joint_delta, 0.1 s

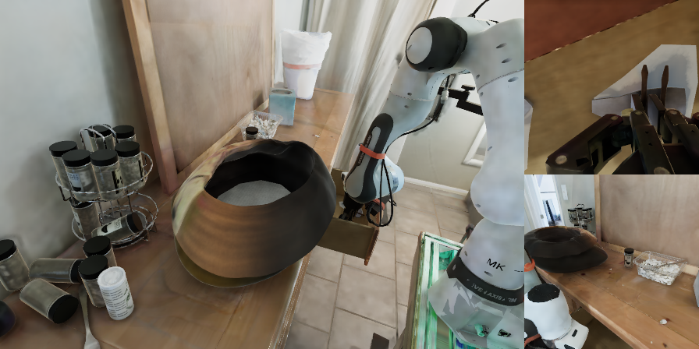R joints -46 43 0 -138 -11 181 -22, 320 -303 58, 0 0 -100, 21 98 0, 12. Camera 240 594 789, 37 -76 -53, -88 -48 6

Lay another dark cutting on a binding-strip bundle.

R497493503495498498498501
